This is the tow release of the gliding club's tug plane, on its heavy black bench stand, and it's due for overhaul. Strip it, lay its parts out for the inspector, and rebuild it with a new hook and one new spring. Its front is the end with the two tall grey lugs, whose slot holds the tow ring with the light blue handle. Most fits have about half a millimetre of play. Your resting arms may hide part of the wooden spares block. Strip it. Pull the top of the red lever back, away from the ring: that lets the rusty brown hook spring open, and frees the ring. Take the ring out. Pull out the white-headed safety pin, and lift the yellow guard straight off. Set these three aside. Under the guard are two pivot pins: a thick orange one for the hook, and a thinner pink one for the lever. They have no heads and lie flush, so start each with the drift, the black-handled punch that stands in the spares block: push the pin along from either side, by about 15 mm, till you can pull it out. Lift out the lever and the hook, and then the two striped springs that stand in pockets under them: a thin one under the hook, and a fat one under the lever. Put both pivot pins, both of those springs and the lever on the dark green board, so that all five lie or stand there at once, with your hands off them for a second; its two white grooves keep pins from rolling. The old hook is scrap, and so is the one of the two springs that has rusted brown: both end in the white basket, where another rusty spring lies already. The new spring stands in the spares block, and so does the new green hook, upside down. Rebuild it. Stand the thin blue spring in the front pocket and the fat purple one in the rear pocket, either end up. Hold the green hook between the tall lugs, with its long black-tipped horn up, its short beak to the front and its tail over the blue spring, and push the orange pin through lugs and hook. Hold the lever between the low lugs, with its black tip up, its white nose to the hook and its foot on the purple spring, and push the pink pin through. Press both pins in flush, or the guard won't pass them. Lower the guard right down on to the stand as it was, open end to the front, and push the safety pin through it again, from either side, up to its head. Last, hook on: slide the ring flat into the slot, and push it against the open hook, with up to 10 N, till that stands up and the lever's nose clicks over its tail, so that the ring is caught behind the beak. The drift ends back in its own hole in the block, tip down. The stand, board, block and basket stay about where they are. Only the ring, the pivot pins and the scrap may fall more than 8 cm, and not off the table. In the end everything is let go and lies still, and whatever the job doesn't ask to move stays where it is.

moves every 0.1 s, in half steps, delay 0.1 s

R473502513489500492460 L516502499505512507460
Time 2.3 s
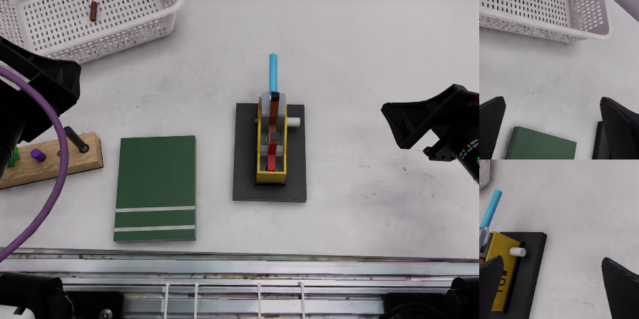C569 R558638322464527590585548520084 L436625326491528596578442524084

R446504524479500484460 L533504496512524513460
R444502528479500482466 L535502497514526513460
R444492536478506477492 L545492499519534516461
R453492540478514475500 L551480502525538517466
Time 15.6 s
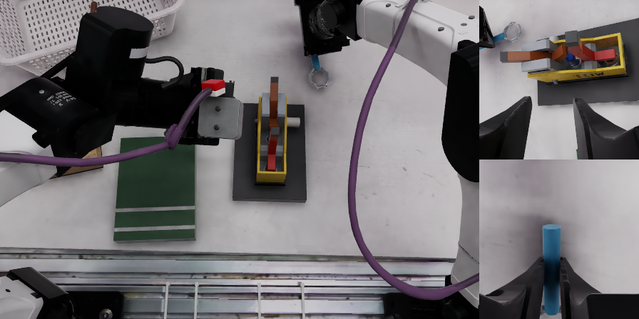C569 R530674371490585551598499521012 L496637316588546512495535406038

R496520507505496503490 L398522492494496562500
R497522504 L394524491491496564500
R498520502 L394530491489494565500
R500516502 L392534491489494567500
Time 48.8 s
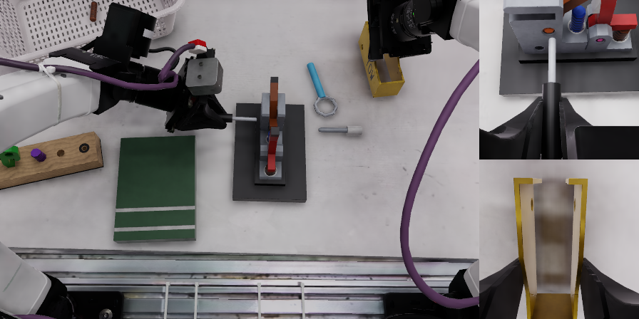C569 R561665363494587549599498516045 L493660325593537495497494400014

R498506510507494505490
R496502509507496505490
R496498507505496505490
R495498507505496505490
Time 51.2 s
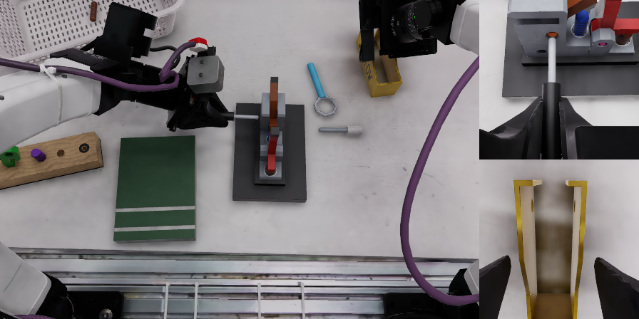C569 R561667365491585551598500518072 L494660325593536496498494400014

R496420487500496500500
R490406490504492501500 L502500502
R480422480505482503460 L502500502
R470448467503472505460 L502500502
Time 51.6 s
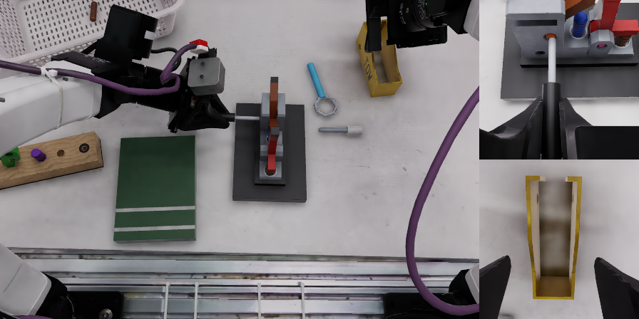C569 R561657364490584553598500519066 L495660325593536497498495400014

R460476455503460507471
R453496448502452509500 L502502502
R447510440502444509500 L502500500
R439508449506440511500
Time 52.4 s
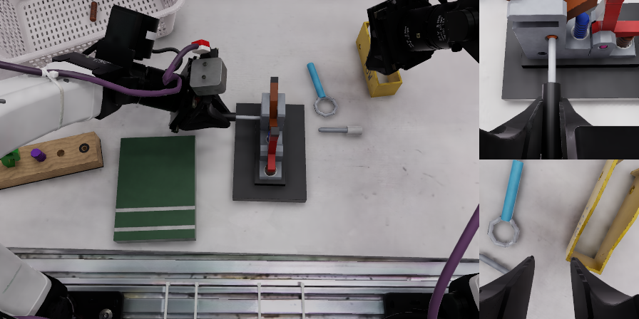C569 R552651349462579548582505557032 L495660325593537497499495400014

R431496456513438515500
R432496454513438515500
R430498451513436515500 L502500502
R431500448513436517500 L502500502
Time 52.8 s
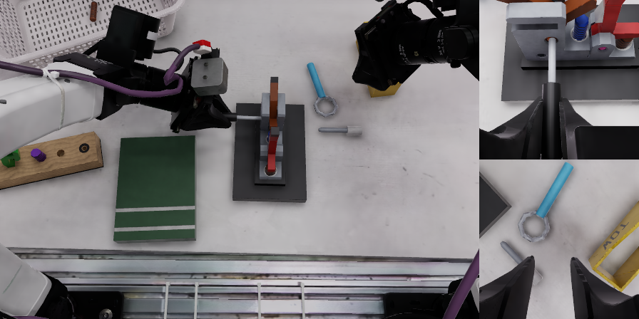C569 R545650343446574541564504577032 L495660325593537497499495400014

R431498446513436517500 L504500501
R434498444511438516500
R434498442511438516500 L506500501
R435500436509436516500 L506500501
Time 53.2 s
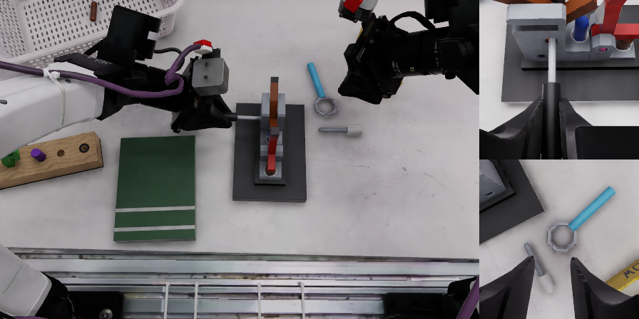C569 R537650337433568530541501591032 L496660325593537497499495400014

R440506433505440515500 L508500502
R445508436501446515500 L508500502
R452512442498454512500 L508500502
R457518449496464509500 L506500501
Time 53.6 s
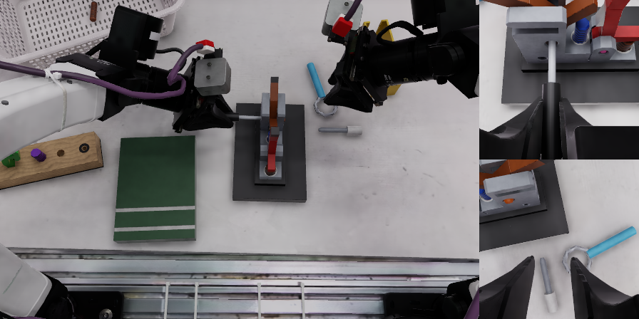C569 R531648331424562517517494598032 L496660325593537498499495400014

R462522456493472507500 L504500501
R467526463491478506500 L504500503
R470528466489482506500
R472530468487484506500
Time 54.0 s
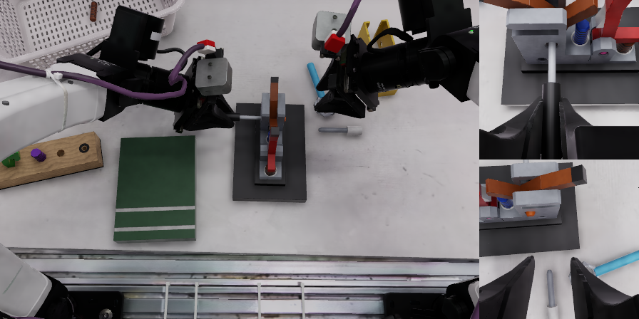C569 R527648328421560511507491599032 L497660325593537498499495400014

R471532470487484506500
R473530474489484506500
R478528479489488504500
R482524480489490504500
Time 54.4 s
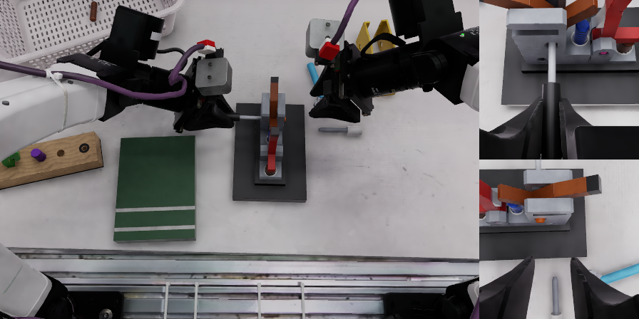C569 R525649326420560507502492600032 L497660325593537498499495400014

R483522482489492504500
R485522483489492504500
R485522483489492504500
R485522481487492504500
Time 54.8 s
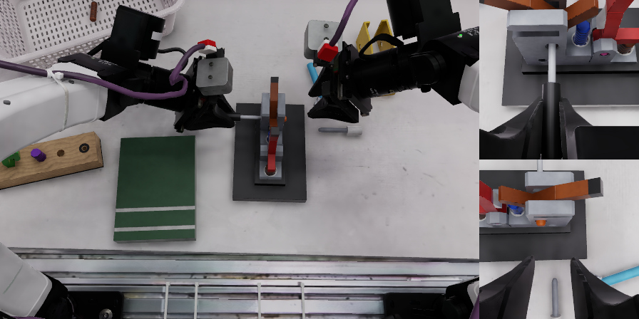C569 R524649326420560506502491600031 L497660326593537498499496400014

R489520484489494502500
R492514488491496502500
R497504493
hold
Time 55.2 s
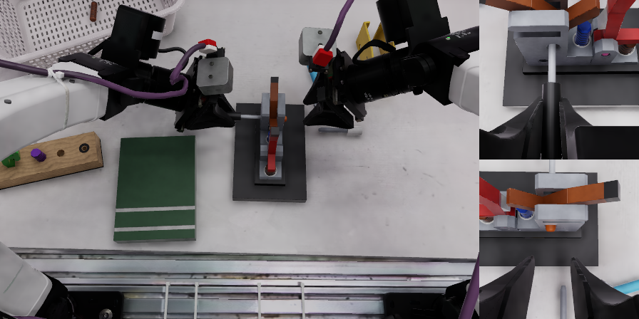C569 R523652324419559501499496600031 L497660326593537498499496400014

hold
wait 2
L507500497
L513500498
L519500498
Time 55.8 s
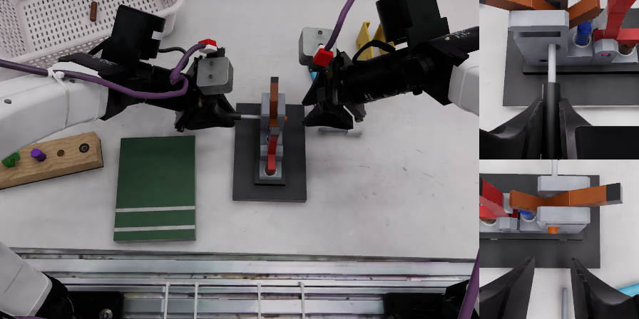C569 R523652324419558501498496600031 L497660326593537497499495400014

L521500498
L514500501
L510498502
L505498503
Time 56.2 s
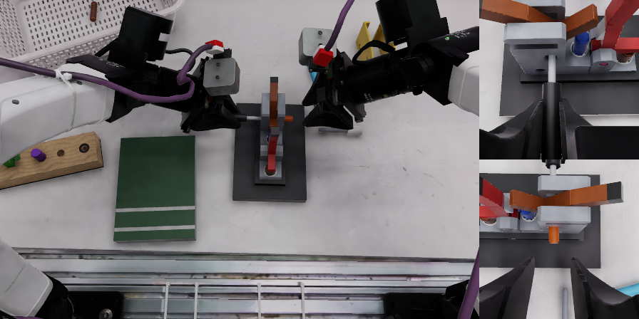C569 R523652324419558500498497600031 L500660325593536497498495400014

L504498503
L504498503
L504498503
L487498504
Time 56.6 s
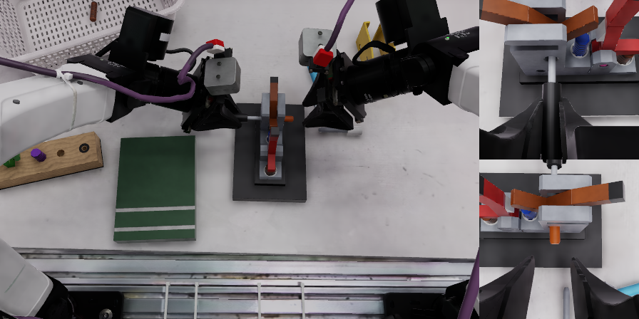C569 R523652324419558500498497600031 L500660325593536497499494400014

L468500506
L451496500
L438494494
L441496470
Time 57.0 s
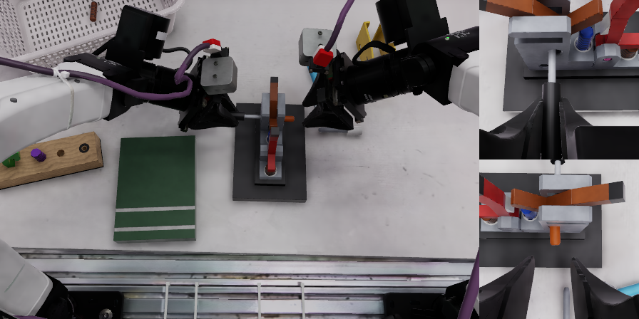C569 R523652324419558500498497600031 L497661326593537497499495400014

L446496453500500502490
L461498449
L475510440
L486520446
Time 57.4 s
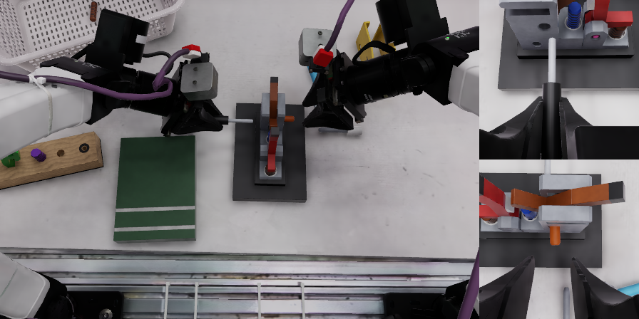C569 R523652324419558500498497600031 L492660323593537499500497400014

L489528443
L493520454
L497510465
L501506474
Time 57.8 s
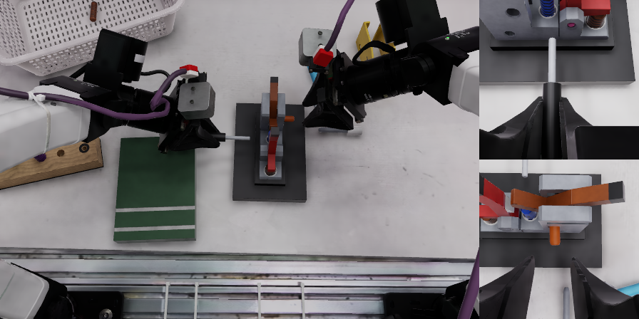C569 R523652324419558500498497600031 L491663317593538497499494400014

L502508478
L504510478
L504512478
L504512480
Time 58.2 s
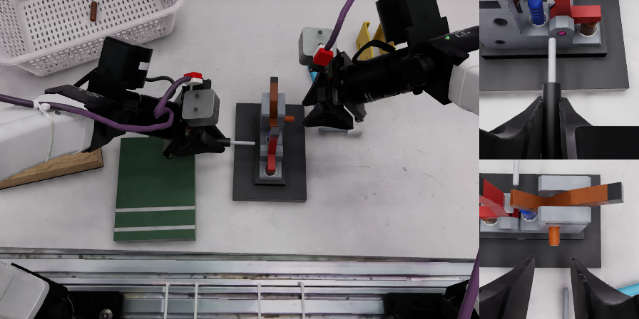C569 R523652324419558500498497600031 L493664315593536496498495400014

L497512485
L492510488
L487510491
L486512489
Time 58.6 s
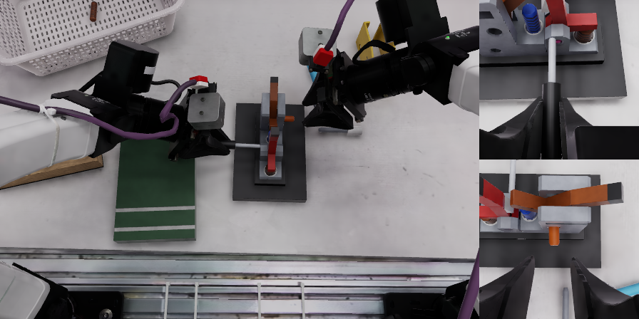C569 R523652324419558500498497600031 L495664315593535496497495400014

L486512487
L486512487
L488508489
L493502496
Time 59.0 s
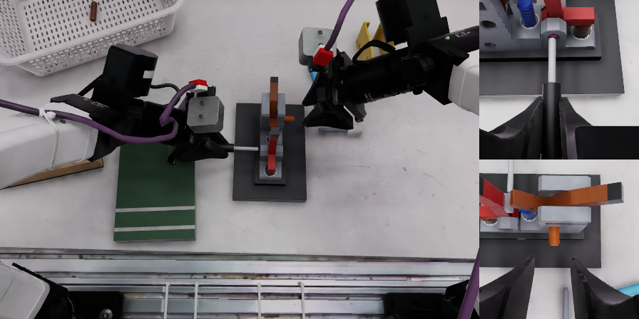C569 R523652324419558500498497600031 L494665313593537497499495400014

L494500499
L496502499
L496504497
L496504497
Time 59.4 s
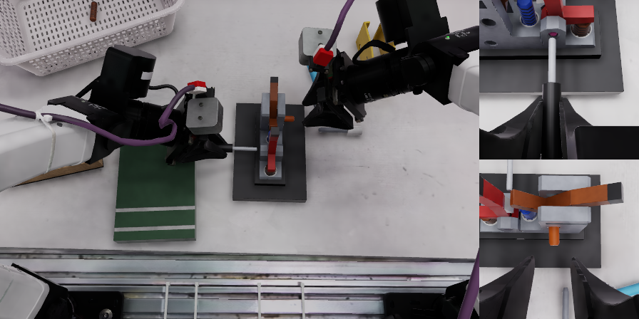C569 R523652324419558500498497600031 L494665313593537498499496400014

L498504498
L499502496
hold
hold
hold
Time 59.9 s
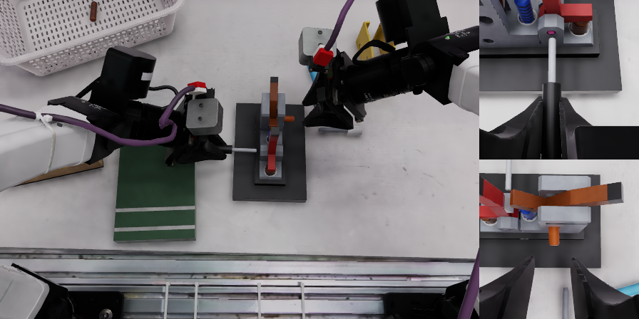C569 R523652324419558500498497600031 L493665313593537497499495400014

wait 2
L502502500
L502502502502500498490
L502502502
L503502505
L505498505
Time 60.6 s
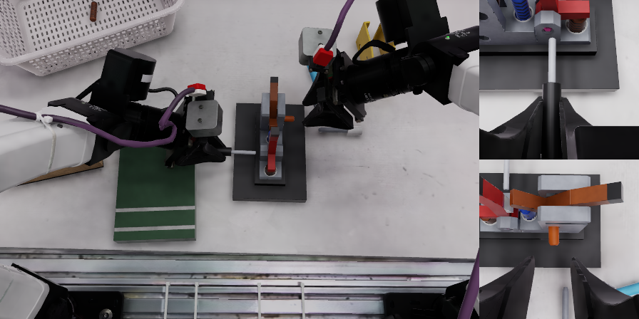C569 R523652324419558500498497600031 L493666312593538497499494400014

L507496507
L505498507
L503500505
L504500503
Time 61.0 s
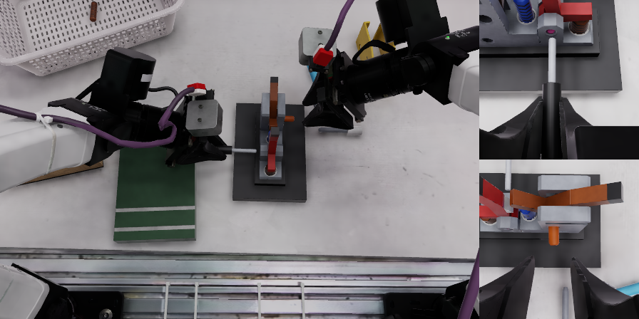C569 R523652324419558500498497600031 L493665313593537498499495400014

L504502503
L504502501
L504502501
L502504498
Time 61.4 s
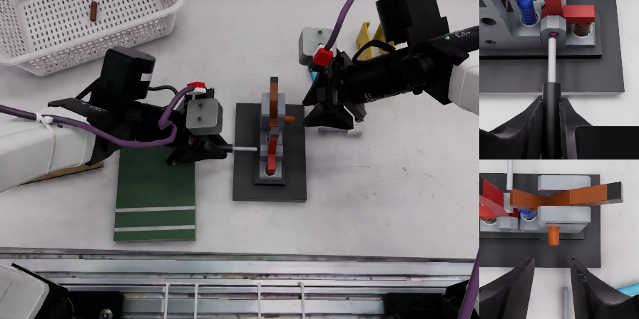C569 R523652324419558501498497600031 L494665313593537498500496400014

L502504498
L500504498
L500504498
L500504498
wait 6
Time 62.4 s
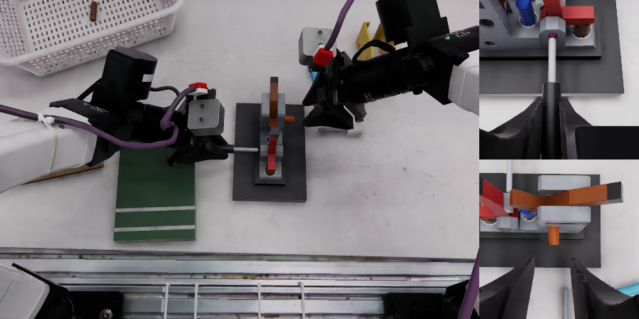C569 R523652324419558501498497600031 L494665313593537498500496400014

hold
hold
L500502500
L500504500
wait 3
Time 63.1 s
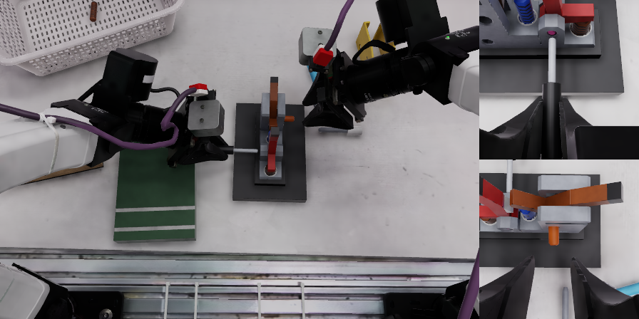C569 R523652324419558501498497600031 L494666313593537498500495400014

hold
hold
L502498500
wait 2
L502500500
hold
L502500498
L502500498
hold
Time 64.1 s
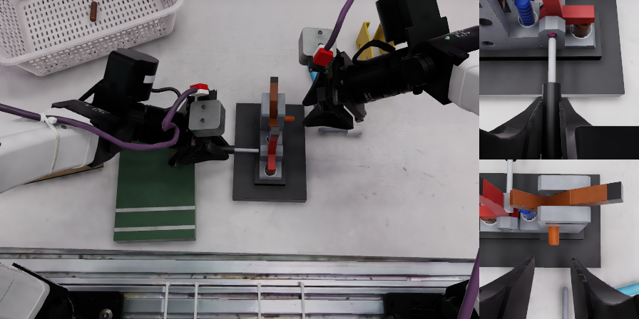C569 R523652324419558501498497600031 L494666313593537498500496400014

L502500500
hold
L502500500
hold
L502500500
L502500500
L504500501
hold
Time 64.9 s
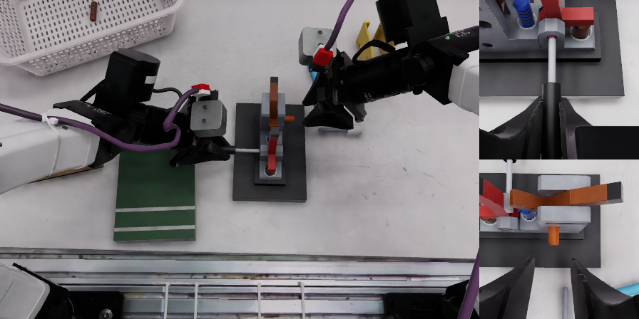C569 R523652324419558501498497600031 L495666313593537498500496400014

hold
hold
L502498500
L504498501
L506498501
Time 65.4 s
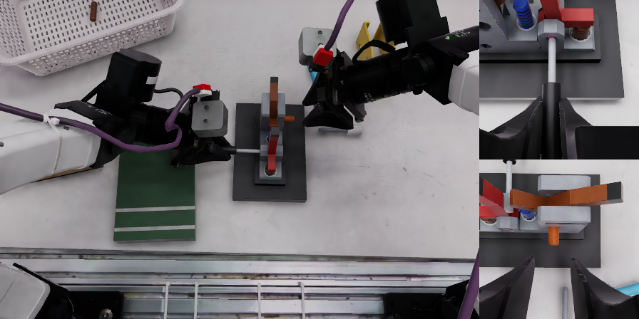C569 R523652324419558501498497600031 L495666313593537498500495400014

L508498502
L510498500
L508498502
L504498501
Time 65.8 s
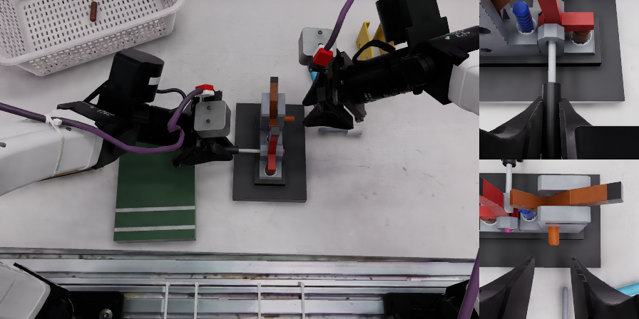C569 R523652324419558501498497600031 L496666313593537498500496400014

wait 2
L508498502
L514498503
L518498502
L520498502
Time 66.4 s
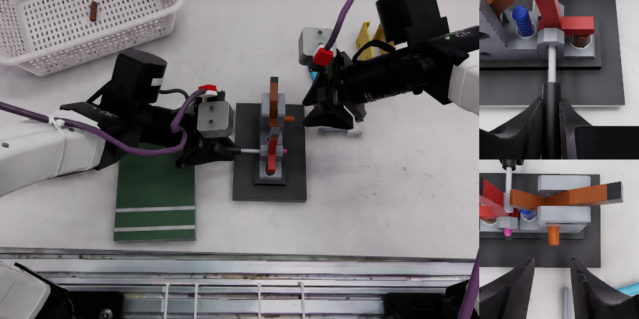C569 R523652324419558501498497600031 L497666313593537498500496400014

L514498503
L510498502
L505498503
L504498503
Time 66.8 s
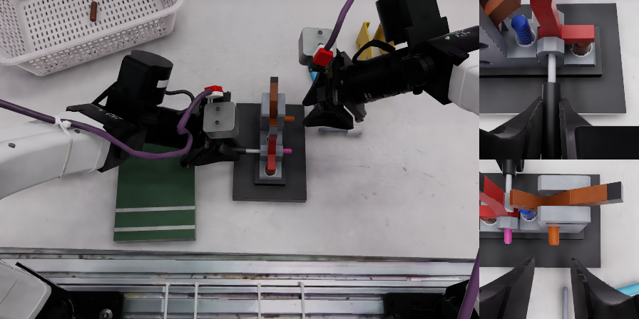C569 R523652324419558501498497600031 L499666313593537498500496400014

L504498503
L504498503
L487496504
L471494504
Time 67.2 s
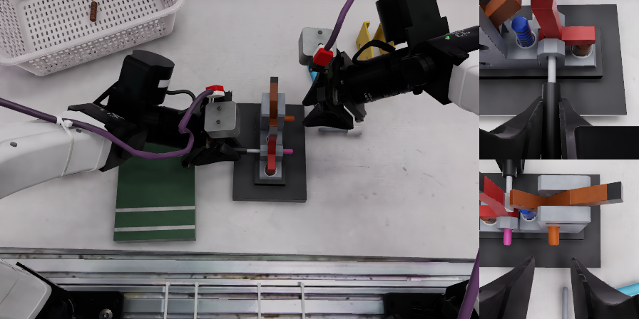C569 R523652324419558501498497600031 L500666313593537498500496400014

L450494504499500504490
L437494500
L427488498502502513490
L425482499506502522490
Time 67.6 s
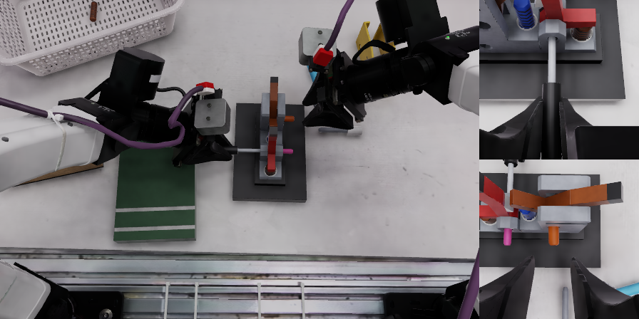C569 R523652324419558501498497600031 L494667313592539498500493400015

L429472498510508531490
L429468498513510539490
L424472493513510549490
L419478486509510555490
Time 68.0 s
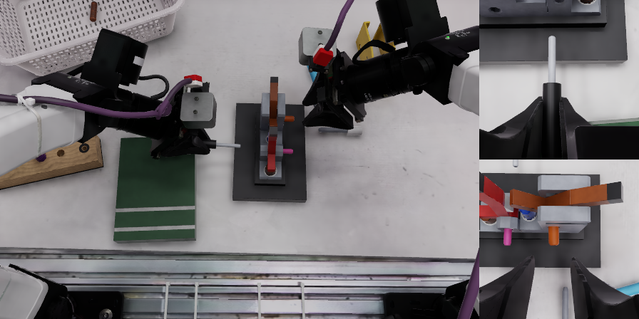C569 R523652324419558501498497600031 L486664315586551497499496400015

L416480483509510557490
L414480483509510559490
L411480484509510559490
L411476486509508559490
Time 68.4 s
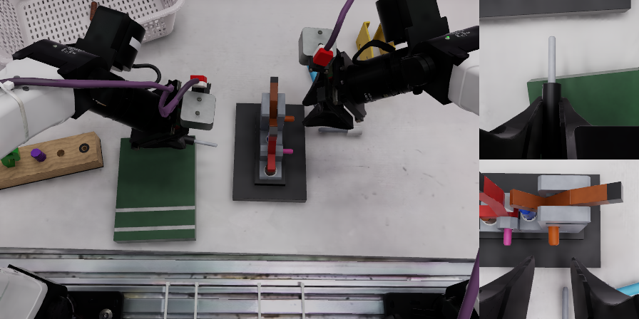C569 R523652324419558501498497600031 L475662316569572497497499400014

L413474487509510559490
L413470487509510559490
L413468489509510559490
L412468491509510559490
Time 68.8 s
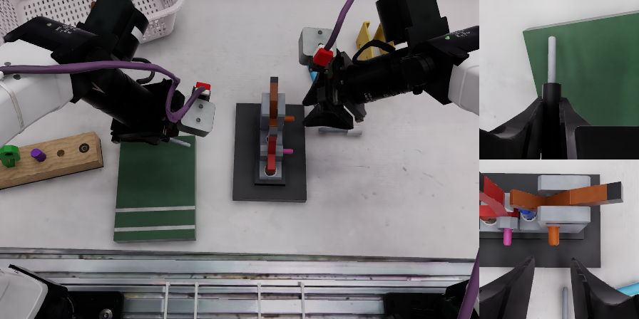C569 R523652324419558501498497600031 L465660316548588499493502400014

L410468490509510559490
L410470490509510559490
L410470492508510561490
L409468494508510561490
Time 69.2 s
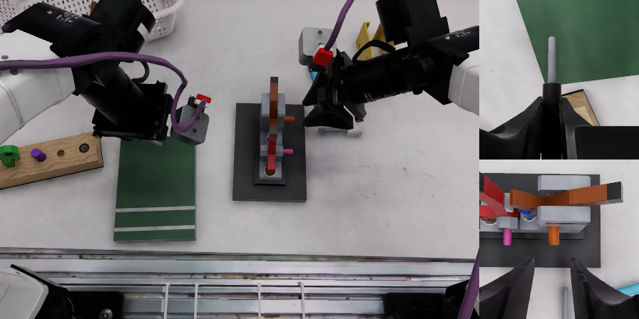C569 R523652324419558501498497600031 L455656316523597501489504401014

L409464496508510561490
L409464496508510561490
L409464496508508563490
L411464497506510562490
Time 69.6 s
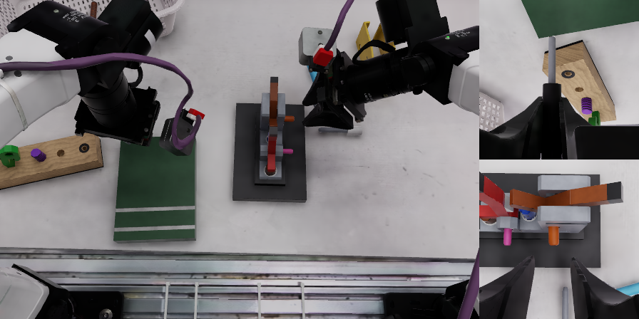C569 R523652324419558501498497600031 L444653317497600505485505401014

L417472498505508558490
L421482497504508554490
L432502493500506541490
L441516488496504532490
